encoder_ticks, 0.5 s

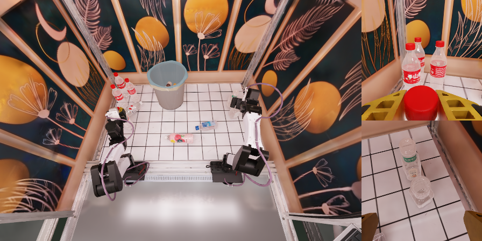R joints -15 68 61 -35 0 0, 338 -404 235, 70 -21 -68, -28 -96 0, 87. L joints 14 50 10 44 1 -1, 310 378 230, 97 23 5, 23 -97 1, 28. Camera -211 -42 954, 51 3 -86, 0 -100 -3
1879,2824,2743,1645,2045,2049,87,2210,2617,2157,2550,2058,2041,28

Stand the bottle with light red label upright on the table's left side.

1879,2824,2743,1644,2045,2049,88,2209,2617,2156,2551,2053,2041,70
